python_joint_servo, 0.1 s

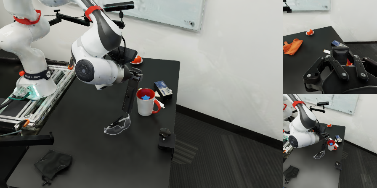R joints -22 11 -8 -124 60 105 47, 535 -75 228, 29 80 -53, 94 -35 -1, 49. Camera 725 -924 819, -15 76 -63, 98 19 0
arm.servo_j([-0.386, 0.201, -0.145, -2.156, 1.054, 1.826, 0.817])
arm.gripper.move(0.049)

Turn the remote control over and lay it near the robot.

arm.servo_j([-0.417, 0.179, -0.148, -2.241, 1.124, 1.745, 0.723])
arm.gripper.move(0.009)
